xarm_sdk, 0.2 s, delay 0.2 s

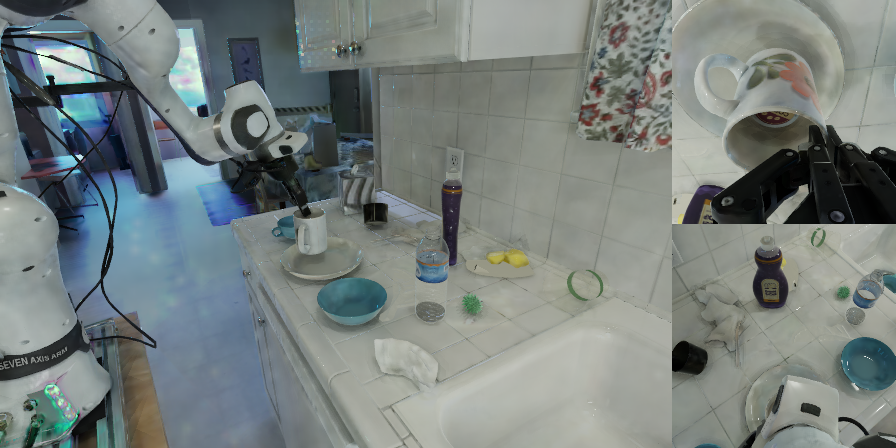R 572 158 138, 35 -6 -94, 18 98 1, 8. Camera 165 -685 482, 47 80 -38, 85 -53 -7
arm.set_servo_cartesian([571.6, 158.2, 138.2, 179.6, 20.7, 169.3])
arm.set_gripper_position(76)

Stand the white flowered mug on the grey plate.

arm.set_servo_cartesian([564.5, 158.0, 120.4, 180.0, 21.7, 168.4])
arm.set_gripper_position(1)
